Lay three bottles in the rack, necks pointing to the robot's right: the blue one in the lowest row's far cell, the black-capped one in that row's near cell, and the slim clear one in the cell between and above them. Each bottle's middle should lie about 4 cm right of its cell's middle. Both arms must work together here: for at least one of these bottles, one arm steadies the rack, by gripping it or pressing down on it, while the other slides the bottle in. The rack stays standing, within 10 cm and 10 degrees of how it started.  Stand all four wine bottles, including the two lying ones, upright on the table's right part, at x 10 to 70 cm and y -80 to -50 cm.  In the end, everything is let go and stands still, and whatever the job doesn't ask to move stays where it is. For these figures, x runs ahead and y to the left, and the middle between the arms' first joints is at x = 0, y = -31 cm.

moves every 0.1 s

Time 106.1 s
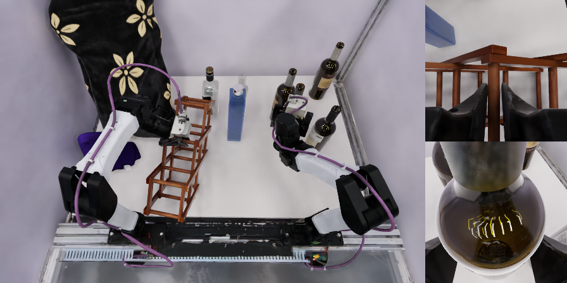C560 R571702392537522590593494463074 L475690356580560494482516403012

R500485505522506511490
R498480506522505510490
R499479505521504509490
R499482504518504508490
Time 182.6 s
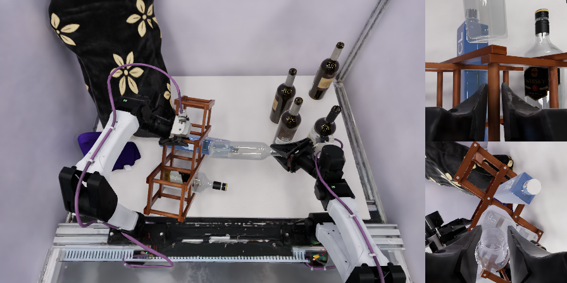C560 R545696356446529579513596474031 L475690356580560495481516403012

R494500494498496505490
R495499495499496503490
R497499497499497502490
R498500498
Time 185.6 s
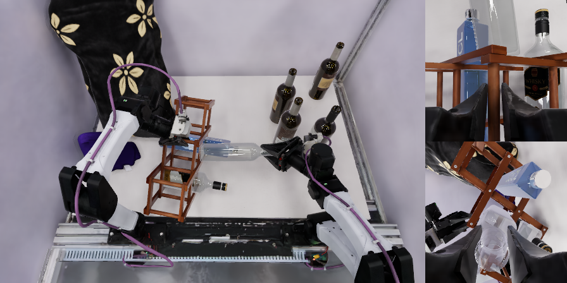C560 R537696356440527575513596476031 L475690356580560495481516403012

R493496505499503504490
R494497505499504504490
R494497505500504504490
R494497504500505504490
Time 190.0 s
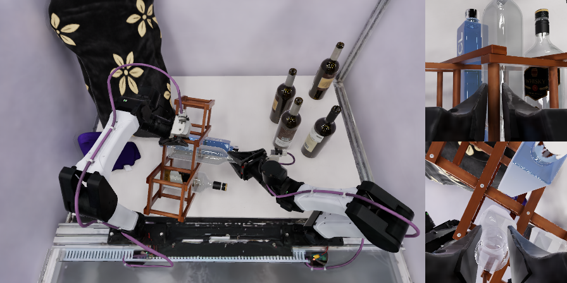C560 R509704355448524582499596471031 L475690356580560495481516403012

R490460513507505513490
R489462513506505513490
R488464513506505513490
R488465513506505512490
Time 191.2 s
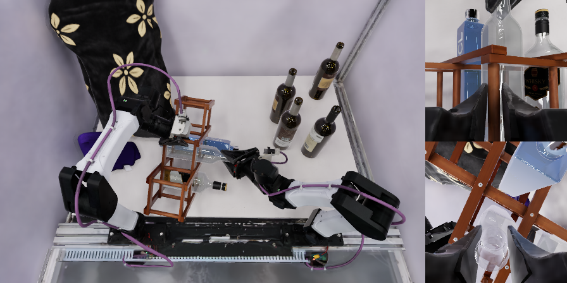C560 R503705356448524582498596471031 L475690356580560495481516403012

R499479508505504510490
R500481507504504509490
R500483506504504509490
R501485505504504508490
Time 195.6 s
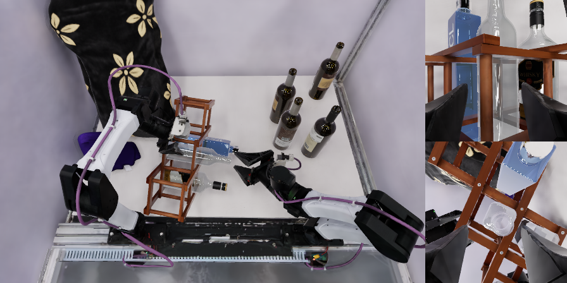C560 R517705351448523582495596471063 L471692355576564492481511403058

R518482499499497501500 L481471497500499496500
R514477502501498503500 L476464503501495495500
R509481503501499503500 L479467505502494495500
R502482501502498503500 L488475504502495495500
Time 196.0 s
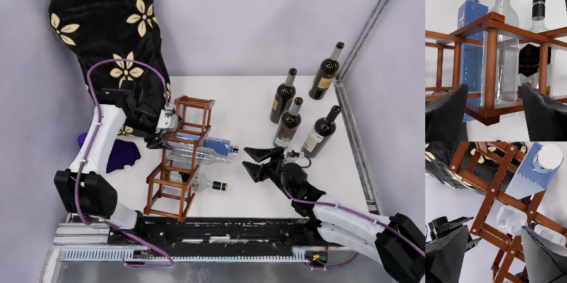C560 R523701352450521584493596472063 L463684356577564499488513402058

R495487499501496502500 L497484500501497496500
R494489500501497502500 L500485502502498496500
R495487500502497502500 L499483504504497496500
R495486501502498503500 L501483504504497496500
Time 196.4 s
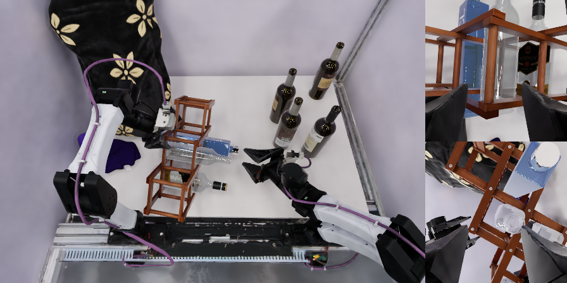C560 R522701352449523583495595470063 L462684356577564499489512401058

R495486501502498503500 L501485503503498496500
R496486502502499503500 L502486502503498496500
R498491501 L502486503503499496500
R500496501 L502486502503499496500
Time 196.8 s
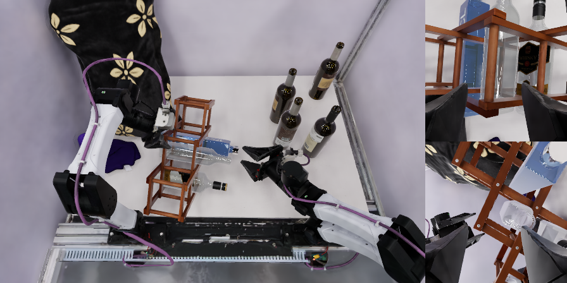C560 R521698352447520582493596472063 L462683357577564500490513401058

L502486502503499496500
L502489501503499496500
L502492500501499497500
L502496499
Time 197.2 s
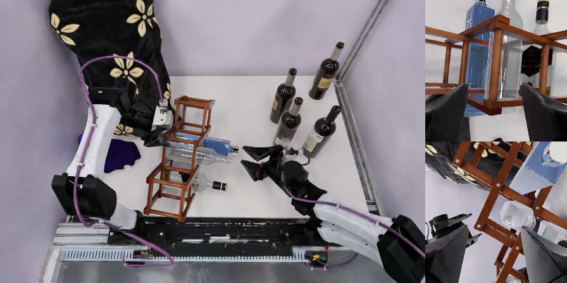C560 R521698352447520582493596472063 L462680357579561502491515402058

hold
hold
hold
hold
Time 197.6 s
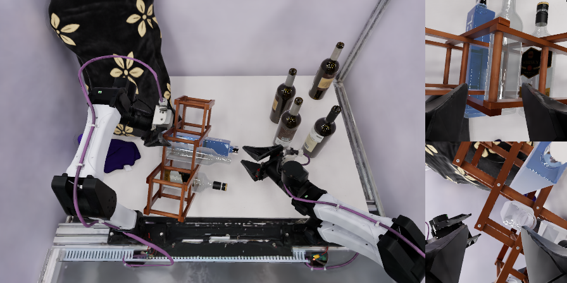C560 R521698352447520582493596472063 L463680357580560502492515401058

hold
hold
hold
hold
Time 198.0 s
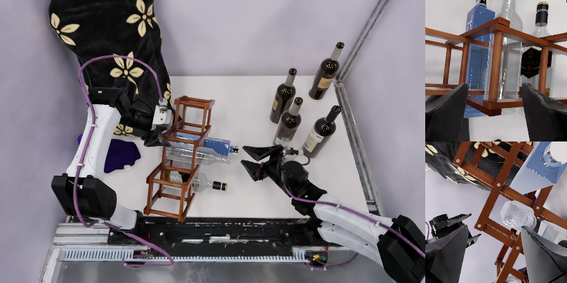C560 R521698352447520582493596472063 L463680357580560502492515401058

hold
hold
hold
hold
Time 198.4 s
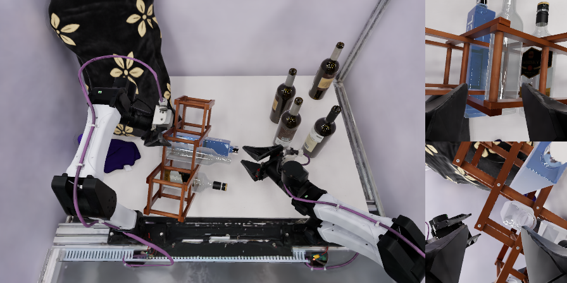C560 R521698352447520582493596472063 L463680357580560503492515402058

hold
hold
hold
hold
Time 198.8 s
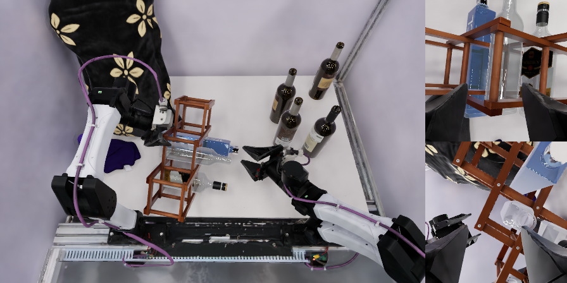C560 R521698352447520582493596472063 L463680357580560503492515402058

done
